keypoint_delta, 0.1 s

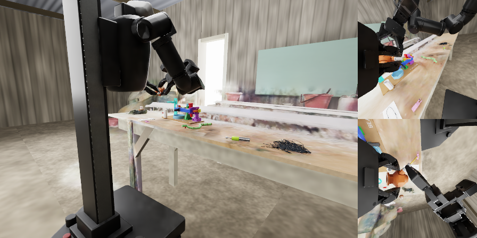R -137 43 1338, -62 67 41, -35 -71 62, 58. L -147 47 1281, 86 50 -11, -46 85 25, 13. Camera 258, 0 18 98, 100 0 0

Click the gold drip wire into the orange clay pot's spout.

R498502499495490507504509489 L500500501493514506508487498
